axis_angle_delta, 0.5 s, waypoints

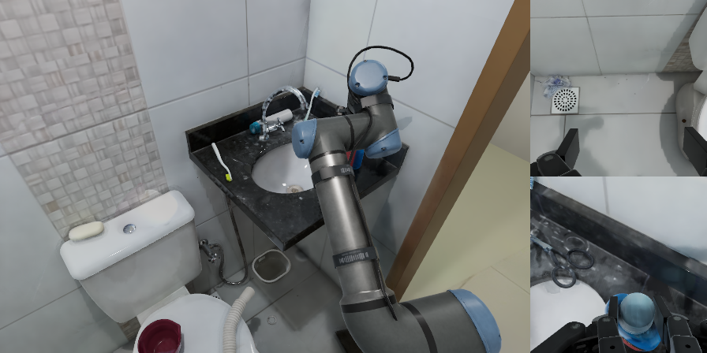R 394 -707 145, 37 -52 -77, -82 -58 0, 32. L 371 363 -70, 47 1 -88, 2 -100 0, 87. Camera -118 1 701, 60 -43 -68, -58 -81 1

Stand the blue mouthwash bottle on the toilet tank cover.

right position: 0.1 0.2 3.1; rotation: 0.26 -0.41 0.87 0.2; gripper: 0.0
left gripper: 8.8
